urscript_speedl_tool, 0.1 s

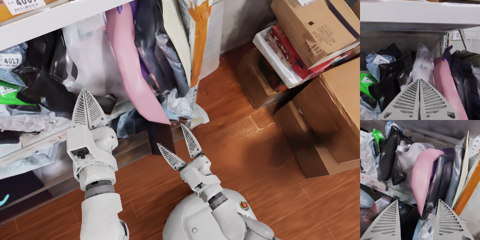R -28 797 207, -55 15 82, 75 -34 56, 94. L -236 555 252, -30 20 93, 95 0 31, 0. Base. Camera 900, 0 95 32, 100 0 0

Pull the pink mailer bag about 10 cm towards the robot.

halt
